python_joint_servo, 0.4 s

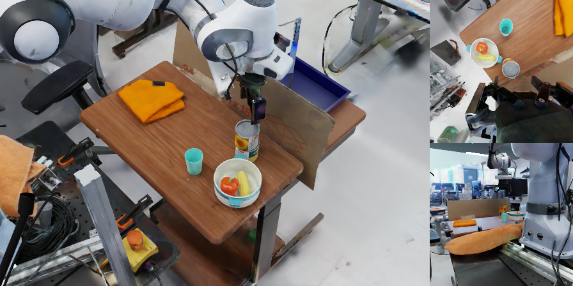R joints 3 35 -20 -92 13 126 6, 670 -163 184, 0 0 -100, 46 89 -1, 88. Camera 17 -771 1175, 41 46 -78, 75 -66 0
arm.servo_j([0.048, 0.616, -0.342, -1.613, 0.224, 2.194, 0.106])
arm.gripper.move(0.088)

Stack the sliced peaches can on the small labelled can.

finish()
